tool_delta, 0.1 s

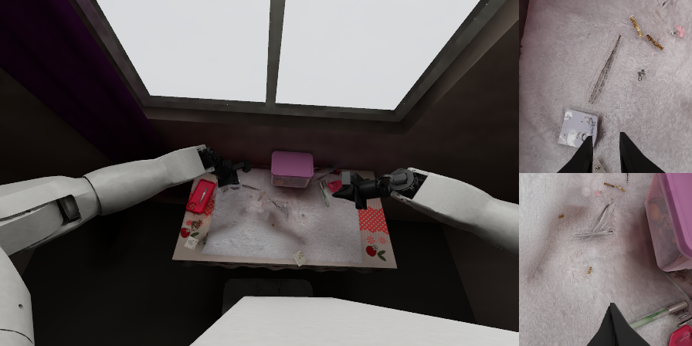R 272 685 273, -65 75 13, 19 -1 98, 0. L -90 787 377, 39 92 6, 14 0 -99, 19. Base. Head 0 62. Camera 878, 1 88 47, 100 -1 0

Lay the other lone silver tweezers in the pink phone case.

L508516517491501513502 B500500500
